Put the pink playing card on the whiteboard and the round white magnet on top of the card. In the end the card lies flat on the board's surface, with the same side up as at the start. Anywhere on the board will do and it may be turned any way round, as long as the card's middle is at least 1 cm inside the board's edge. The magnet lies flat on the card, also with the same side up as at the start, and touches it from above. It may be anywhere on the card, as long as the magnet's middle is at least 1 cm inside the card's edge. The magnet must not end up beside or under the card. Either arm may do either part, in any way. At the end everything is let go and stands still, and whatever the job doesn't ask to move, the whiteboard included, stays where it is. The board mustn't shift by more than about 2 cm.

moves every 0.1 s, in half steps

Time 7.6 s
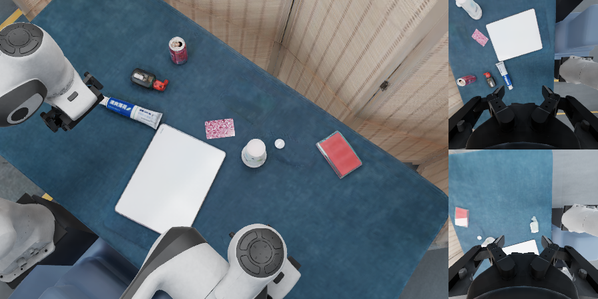C575 R509745259499600502432501427085e430660170 L414745340499600498433498425085e337660253

L526512505500490500482
L552524509500478500482
L572536513500478500486
L571538514500482500500
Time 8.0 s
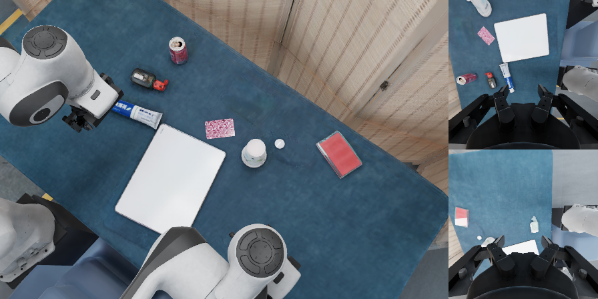C575 R509745259499600502432501427085e430660170 L424750341499600498444498417067e343656258

L565532514500484500500
L543520508500490500500
L544524509500490500500
L550528510502486499500
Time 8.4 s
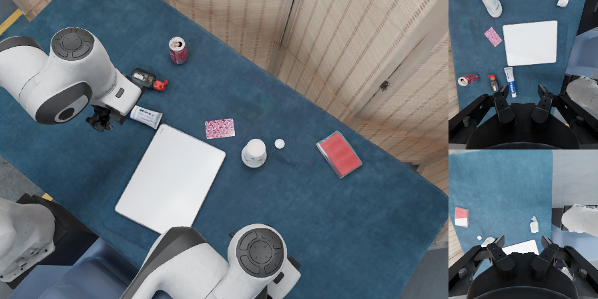C575 R509745259499600502432501427085e430660170 L434755343500600499451499413067e352653266

L566540511500484500500
L549530508500488500500
L543524510500488500500
L546528511500486500500
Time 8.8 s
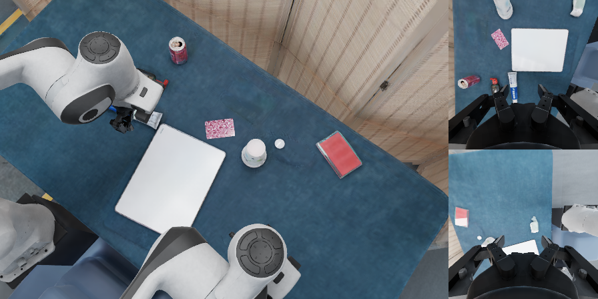C575 R509745259499600502432501427085e430660170 L444761345500600499460499408067e360652274

L564542509500484500500
L547534510500490500500
L540526513501490502500
L544528512501486502500
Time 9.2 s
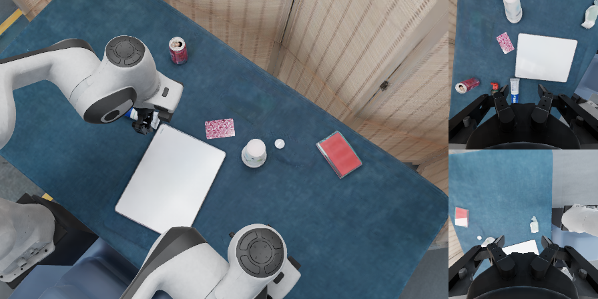C575 R509745259499600502432501427085e430660170 L454768346500600499469499405067e369652282

L564544512501484502500
L547536510500490500500
L538528511502490499500
L543528510502486499500
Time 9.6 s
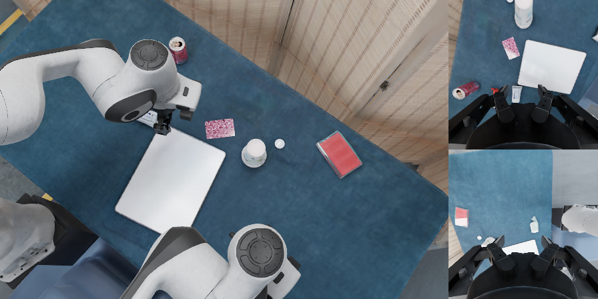C575 R509745259499600502432501427085e430660170 L463775348501600499478499402067e377654291

L560548510501484502500
L546540508500490503500
L541530512501490502500
L543530510502486499500
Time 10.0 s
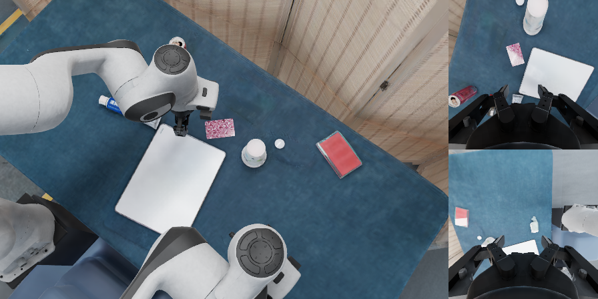C575 R509745259499600502432501427085e430660170 L473782350500600499487499401067e385658299

L558550511502484499500
L542542509500488500500
L536534511501488502500
L540532510501486502500
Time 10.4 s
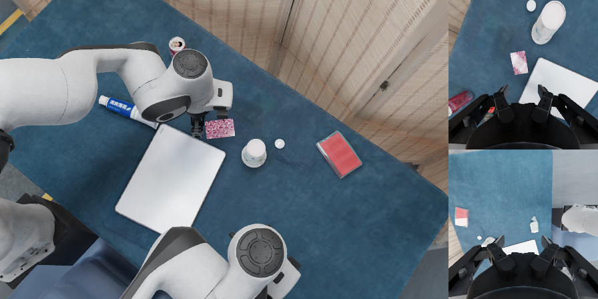C575 R509745259499600502432501427085e430660170 L480789352501600499496499400067e392662305

L552552509501486502500
L539546508500490500500
L526532511502492499500
L518522507501492502500
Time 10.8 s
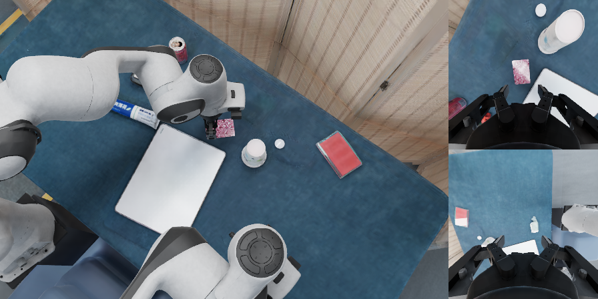C575 R509745259499600502432501427085e430660170 L488797353500600499504499400067e400668311

L522530503501492502500
L518532504500494500500
L512520506502494499500
L508514504
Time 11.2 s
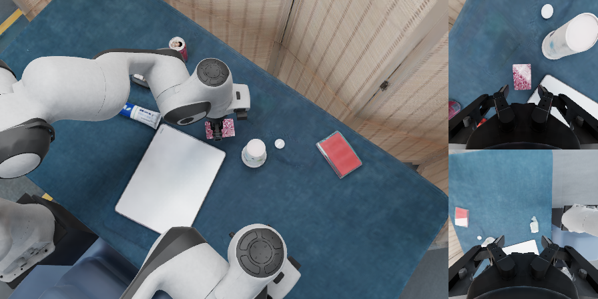C575 R509745259499600502432501427085e430660170 L491803353500600499509499400067e404672313

L511514502501496502500
L511516502
L508516504500496500500
L508514504
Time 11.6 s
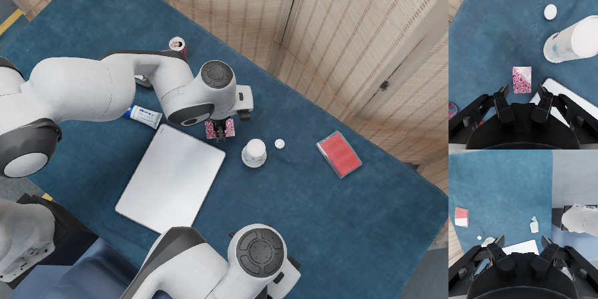C575 R509745259499600502432501427085e430660170 L493805354500600500511500401067e406674313

L507510502
L506506501
hold
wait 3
L502530503
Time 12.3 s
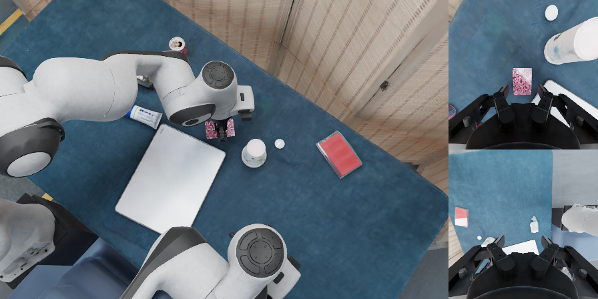C575 R509745259499600502432501427085e430660170 L494806354500600500512500401067e407675314

L502558506
L502560506
L502536503
L501504502
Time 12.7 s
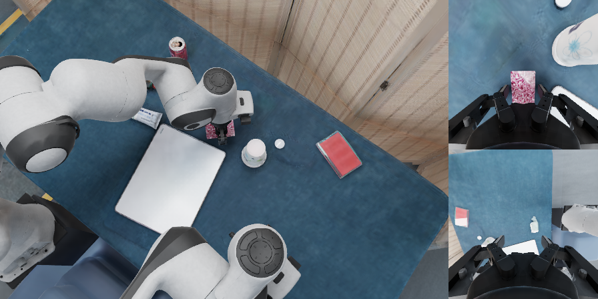C575 R509745259499600502432501427085e430660170 L494817354500600499512499401067e411680317

L500502500
L497506500
L498506501
hold
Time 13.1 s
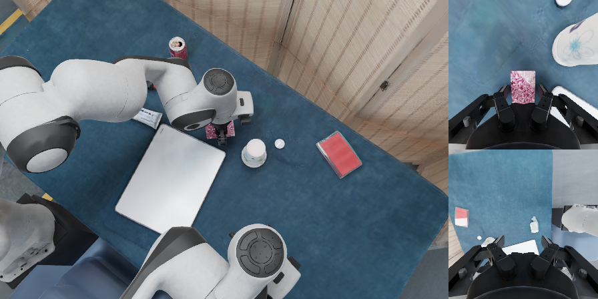C575 R509745259499600502432501427085e430660170 L494817354500600500512500401067e411681317

L501500502
L500498500501498502493
L500498500501498502493
L499498498500500500491
L500498497
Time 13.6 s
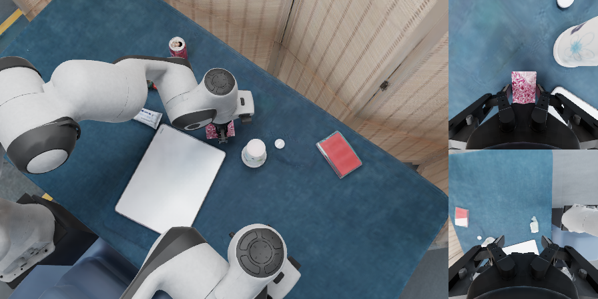C575 R509745259499600502432501427085e430660170 L494816355500600500513500401056e411681316

L499498496500500500492
L499500496498500501495
L499498496498500501489
L498498497498500501490
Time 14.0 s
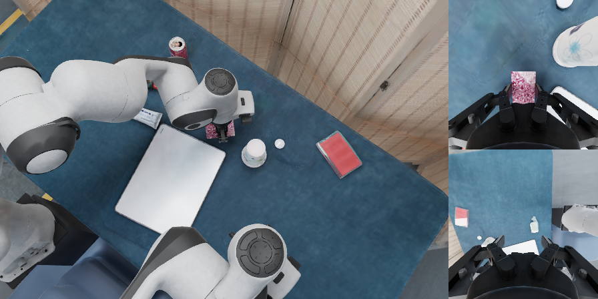C575 R509745259499600502432501427085e430660170 L494816355500600500512500401052e411680316

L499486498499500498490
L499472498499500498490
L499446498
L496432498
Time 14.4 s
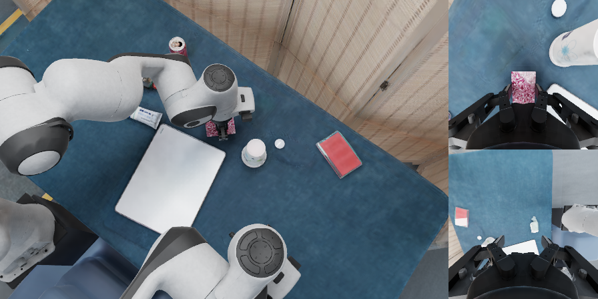C575 R509745259499600502432501427085e430660170 L494809355500600500513500401052e409677315

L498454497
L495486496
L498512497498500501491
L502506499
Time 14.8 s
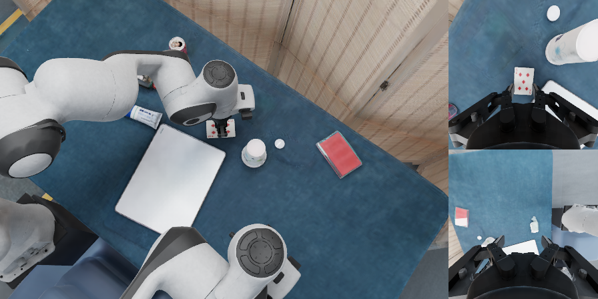C575 R509745259499600502432501427085e430660170 L494806355500600500513500401042e407675313

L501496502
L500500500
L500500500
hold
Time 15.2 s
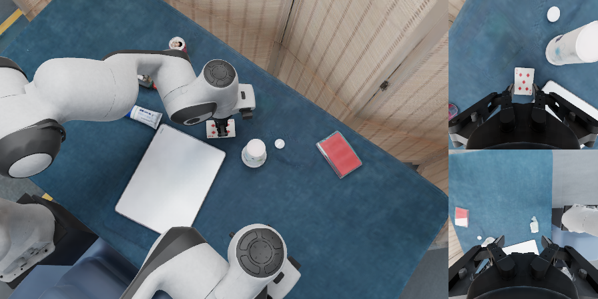C575 R509745259499600502432501427085e430660170 L494806355500600500513500401042e407675313

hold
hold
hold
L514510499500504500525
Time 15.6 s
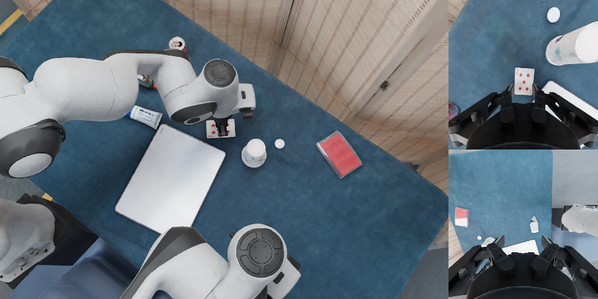C575 R509745259499600502432501427085e430660170 L494806355500600500512500401044e408676314

L527520500502508499525
L533532500502508499521
L524532502502506499512
L514524505500506500500
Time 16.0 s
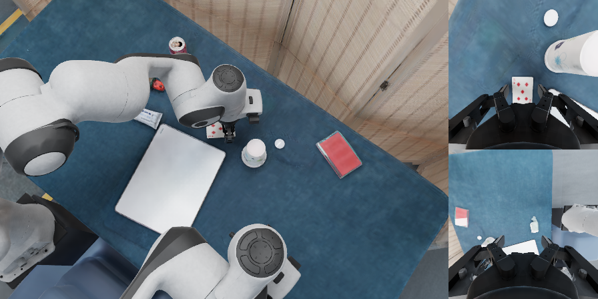C575 R509745259499600502432501427085e430660170 L499811354500600500508500400067e411680315

L508518504
L504516502
L501516502
L502514503
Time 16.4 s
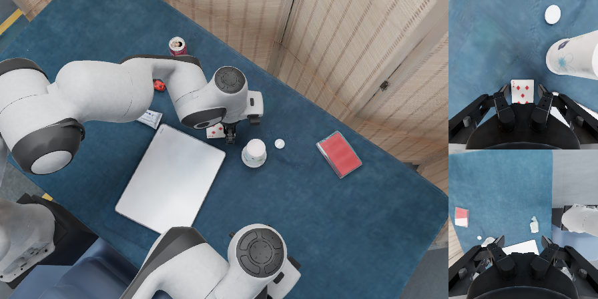C575 R509745259499600502432501427085e430660170 L500815354500600499506499400067e413683317

L502514503
L501514502
L501512502
L501508504
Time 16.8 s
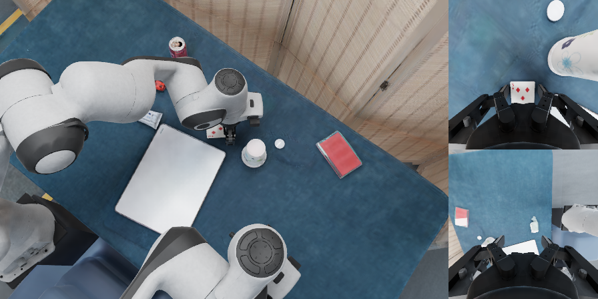C575 R509745259499600502432501427085e430660170 L500817354500600499506499400067e414684317

L502504503
L502504503
L501504502
L501504502
L501504502
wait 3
L501502502502500499494
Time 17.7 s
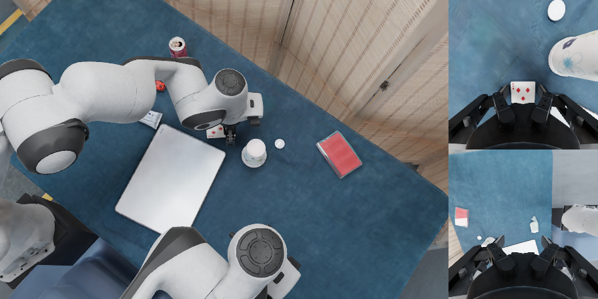C575 R509745259499600502432501427085e430660170 L500817354500600500506500400067e414684317

L501502502502500499494
L501502502502500499494
L500504500
L500504500
L500504500
L500504500
L500504500
L500504500
L500504500
L500504500
L500504500
L500504500
L500504500
L500504500
L500504500
L500504500
L500504500
L500504500
L500504500
L500504500
L500504500
L500504500
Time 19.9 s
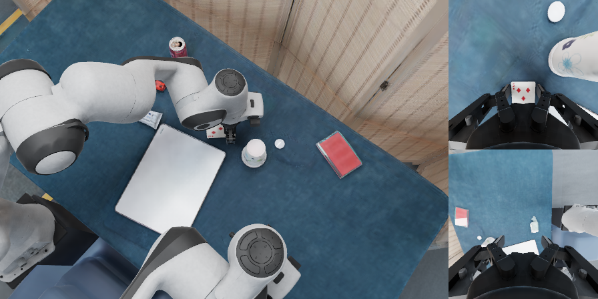C575 R509745259499600502432501427085e430660170 L500817355500600500506500400061e414684317

L500504500500500500481
L500504500500500500481
L500506500500500500485
L497510500500500500490
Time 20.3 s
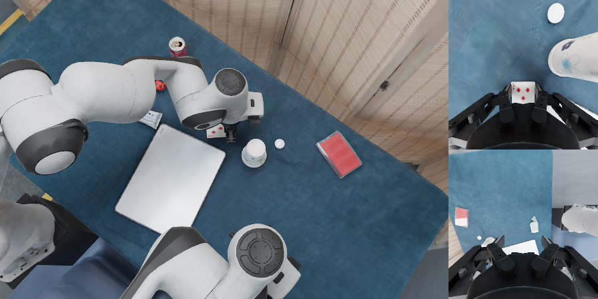C575 R509745259499600502432501427085e430660170 L501816355501600501506501400052e414683317

L497510500500500500490
L497510500500500500490
L497510500
L497510500
L497510500
L497510500
L497510500
L497510500
L497510500
L497510500
L497510500
L497510500
L497510500
L497510500
L497510500
L497510500
L497510500
L497510500
L497510500
L497506500
L497502500
L497500500
L497496500
L497492500
L497490500
L497490500
L496490498
L496494498
L496494498
L499494498
L499494498
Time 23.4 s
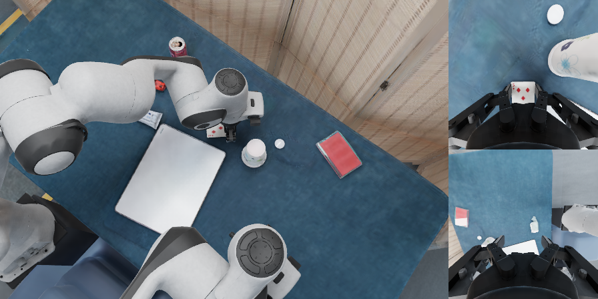C575 R509745259499600502432501427085e430660170 L501815355501600501506501400052e414683316

L496494498
L498496497
hold
hold
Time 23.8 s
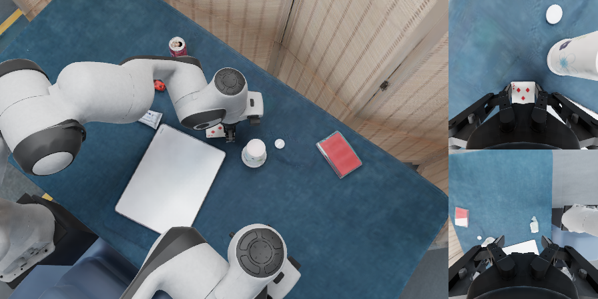C575 R509745259499600502432501427085e430660170 L500815355500600501506501400052e413682316

hold
R492502516512492503485 L500470500
R485506534525484506485 L500440500
R486508525522488506488 L497446500
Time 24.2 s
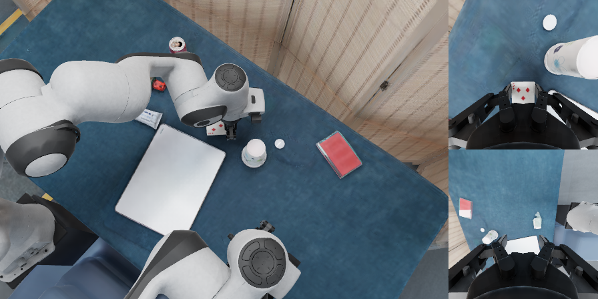C575 R507745263497599512436507423071e431661167 L501807355501600501506501400052e411679315

R487510522519488506500 L492452496493496498490
R482506533525484506500 L492460493486492495490
R478508544534480509500 L491438494476488491490
R479512538532480509500 L487428490468484491490
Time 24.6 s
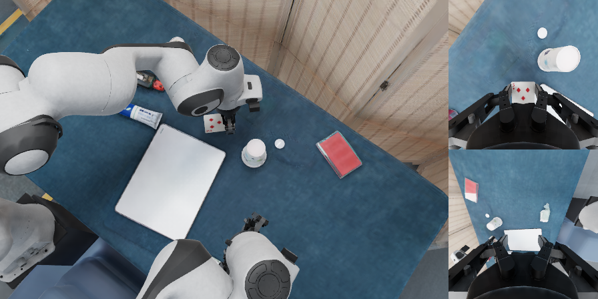C575 R504747270489595529446519418070e435662162 L499796353505599489513488402052e405674315

R480510540532480509500 L486442485466482491490
R480508543532480509500 L488452487467482490490
R480510543534480509500 L491450484469482488490
R481512542532480509500 L488448484469482488490
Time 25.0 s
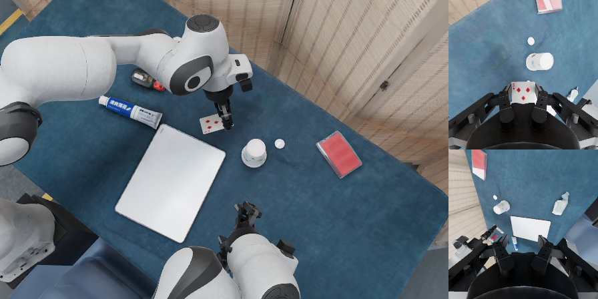C575 R500748278478585548456535417070e444663158 L497786351516593467525464410052e398670317

R481510542532480509500 L482454483467482490490
R482508543532480509500 L484458482467482490490
R481508542533482510500 L482460483469482488490
R481510542532482509500 L482460483470482490490
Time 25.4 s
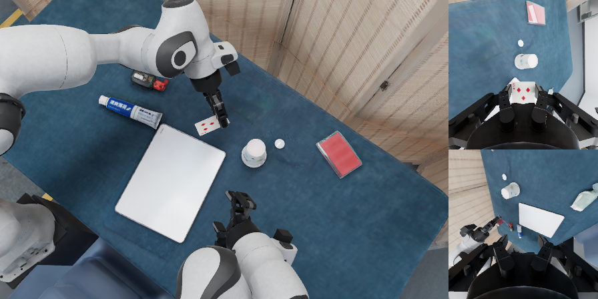C575 R496750286466571561465551421070e457663156 L494777347528582449532442425052e392668318

R482510543532480509500 L480464480470482490490
R482510543532480509500 L480466480469482488490
R485508544532480509500e577498530 L478470481469482488490
R484506542532482509500e574500535 L478472481467482490490
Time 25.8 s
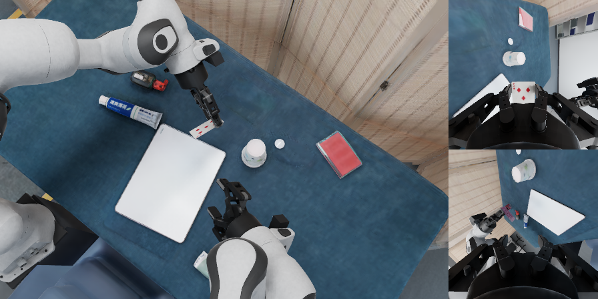C575 R491751295452554570473566430070e473664159 L490769344541565437536424445052e386665317

R484506542532480509500 L480472483468482491490
R484506542532480509500 L480474480470480490490
R484506542532480509500 L477478480470480490490
R484506542532482509500 L477480480469482488490
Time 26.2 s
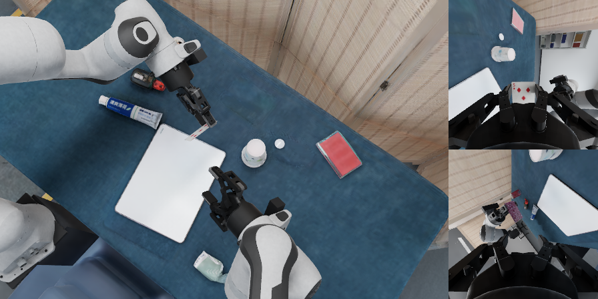C575 R487752303439534572478579443070e488666166 L487764340555546430536412470052e382664317

R486506541532480509500 L478482481469482488490
R486506541532480509500 L480482483470482490490
R486504541532480509500 L480484480468482491490
R486504538529484508500 L481486482471482492490
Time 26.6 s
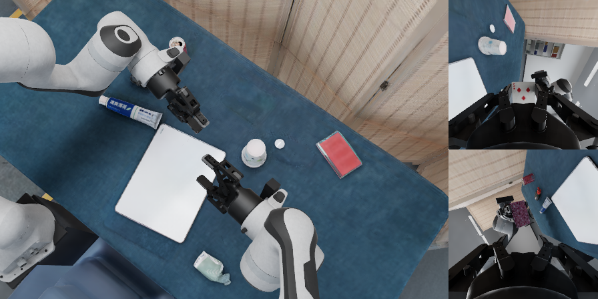C575 R483752311428515568480589459070e504672175 L483760336567525430531405496052e379663317

R492504523519490506500 L487494490482488493490
R496502518515490504500 L488496491486490495490
R495498516515490504500 L494492492485492496490
R493500520514490505500 L488494491485492496490
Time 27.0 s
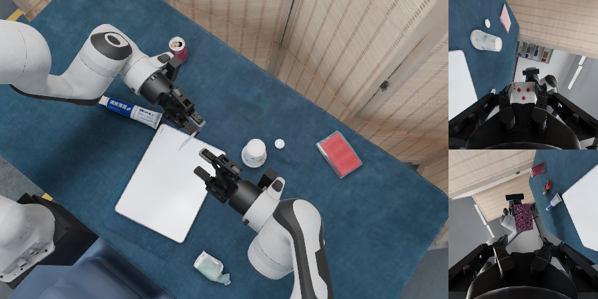C575 R481752315423504563479593469070e513680179 L481759335573514433527404509052e378663318

R493504518512492503500 L490498493488494497490
R497502510508494501500 L495498496492494499490
L492498493488492497490
L490496493482490496490
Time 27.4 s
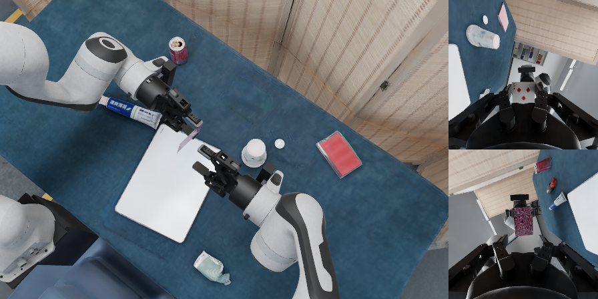C575 R481753317421500561479594472070e518684182 L480758334577506436524405519052e377663318

L486496488478488494490
L491500494488492497490
L498500497
hold
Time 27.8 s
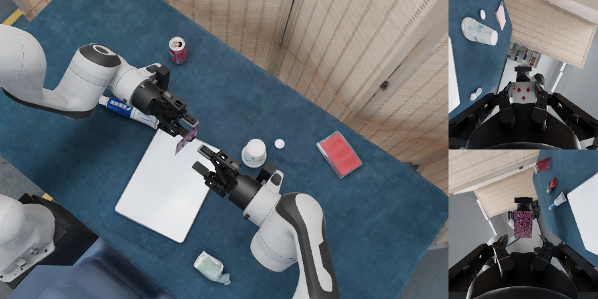C575 R481753317421500561479594472070e518684182 L478757333580499439520406527052e376663319

hold
L498504497
L498504497
hold
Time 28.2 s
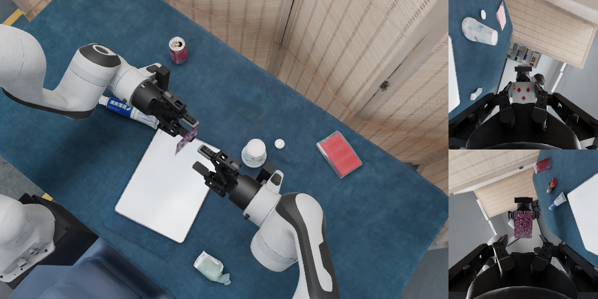C575 R481753317421500561479594472070e518684182 L478757333580500439520406527052e376663319

hold
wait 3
R486500511
R473500520
R466502525
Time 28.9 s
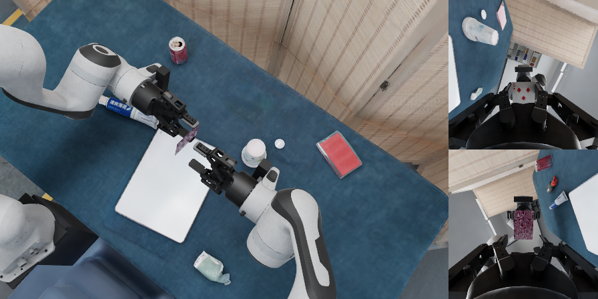C575 R477753319420501560480594472070e518684184 L478757333579500439521406527052e376663318

R474502522
R490500510
R492500509
R489500508
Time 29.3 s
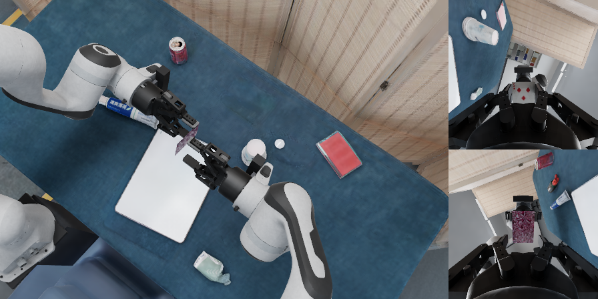C575 R474753321420501561479594472070e519685186 L478757333579500439521406527052e376663318

R486500511
R488500511
R492500509
R493500508
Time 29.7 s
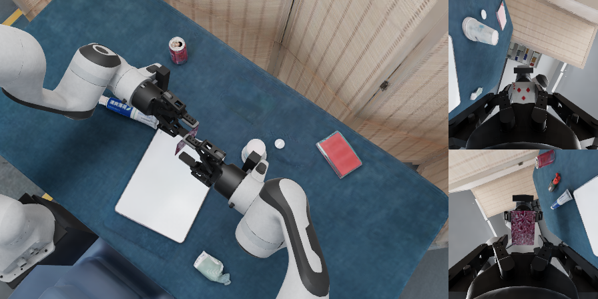C575 R472753323420501561480594472070e520685187 L478757333579500439521406527052e376663318

R493500508
R496500505501502502472
R498500504501502502472
R500500503501502502475
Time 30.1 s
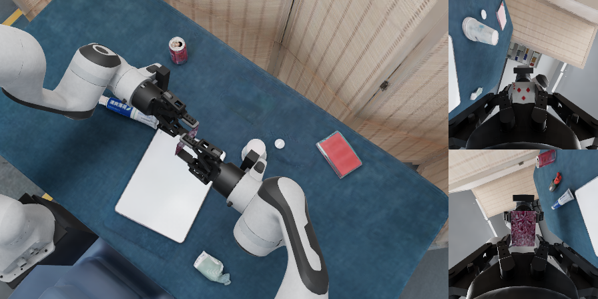C575 R471753324421500561479594473054e520686188 L478757333579500439521406527052e376663318

R500502500500500500484
R500500500500500500490
R500500500500500500490
R500500500500500500490
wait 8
L502500499500500500518
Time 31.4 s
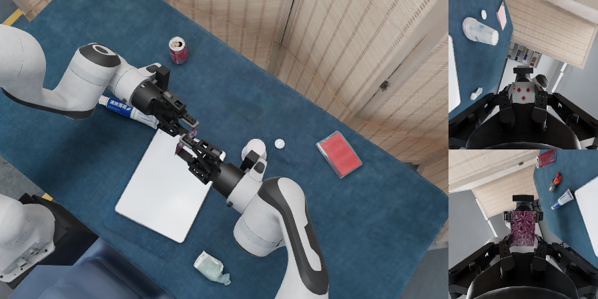C575 R471753324421500561479594473052e520686188 L478757333579500439521406527052e376663318

L502500499500500500518
L500500500500500500517
L500500507500498500508
L498500507
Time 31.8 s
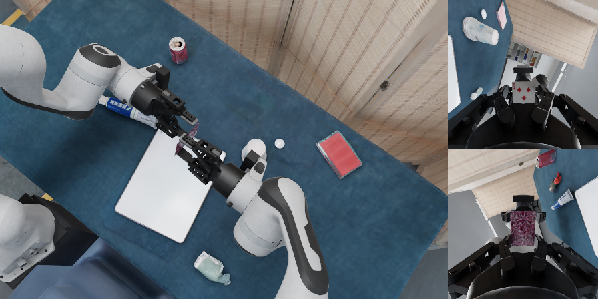C575 R471753324421500561479594473052e521686188 L478757333579500439521406527070e376663319

hold
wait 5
L477500520
L453500538
L449498536
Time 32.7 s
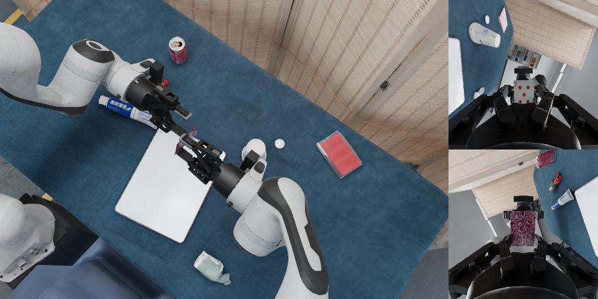C575 R471753324421500561479594473052e520685188 L473757337580500440520406527070e374662317

R498514501490500487490 L455492514508502511500
R496528501480500473490 L462490493519504526500
R492532499474500465490 L452482493526502535500
R490526497476500468490 L444482499525500534500
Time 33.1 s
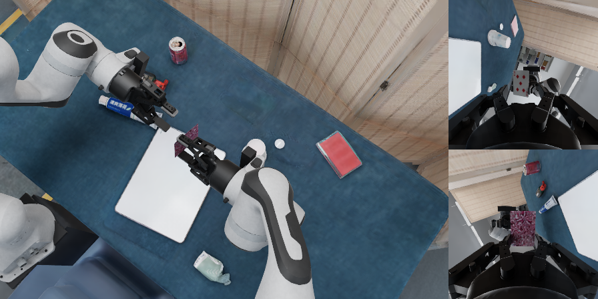C575 R470758324423523559497592460052e511675192 L464755338578522441537408514070e371656304

R499526496476500471490 L447492500521500532500
R499526496476500471490 L449492498521500532500
R496522498476500468490 L449486498524500532500
R495522496476500468490 L446486498524500532500
